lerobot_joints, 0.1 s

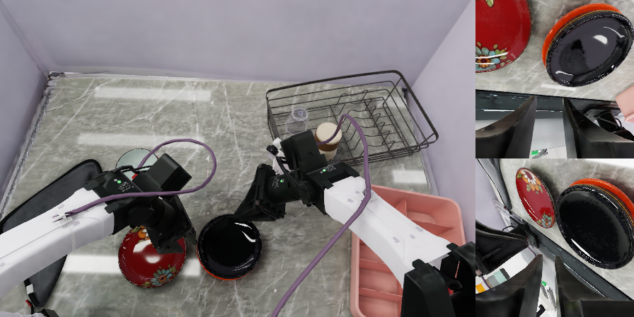R joints 24 94 62 -31 -38 42, 265 -51 138, 9 72 -69, -9 -69 -72, 16. L joints -41 88 66 -54 5 -71, 201 67 122, 12 -23 -97, 48 -84 26, 32. Camera 4 -38 827, 49 0 -87, 3 -100 2
{"right_j1.pos": 24.4, "right_j2.pos": 93.8, "right_j3.pos": 62.0, "right_j4.pos": -30.6, "right_j5.pos": -37.8, "right_j6.pos": 41.9, "right_grip.pos": 18, "left_j1.pos": -40.9, "left_j2.pos": 88.4, "left_j3.pos": 65.6, "left_j4.pos": -54.3, "left_j5.pos": 5.2, "left_j6.pos": -71.1, "left_grip.pos": 37}

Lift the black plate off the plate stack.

{"right_j1.pos": 24.4, "right_j2.pos": 93.8, "right_j3.pos": 62.0, "right_j4.pos": -30.6, "right_j5.pos": -37.8, "right_j6.pos": 41.9, "right_grip.pos": 17, "left_j1.pos": -42.4, "left_j2.pos": 88.0, "left_j3.pos": 62.2, "left_j4.pos": -47.6, "left_j5.pos": 5.3, "left_j6.pos": -73.5, "left_grip.pos": 37}
